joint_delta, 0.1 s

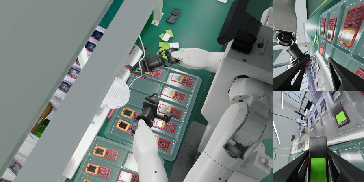R joints 12 -14 15 114 -75 -27 -25, 517 -60 162, 76 48 -44, -6 -61 -79, 49. L joints 23 58 -68 -110 -57 -30 -3, 361 32 136, 5 -93 -37, -5 36 -93, 63. Camera 136 723 1604, 20 -42 -89, -91 -42 0

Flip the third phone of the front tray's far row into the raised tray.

R447502526480536480441481 L510524492446522522618501
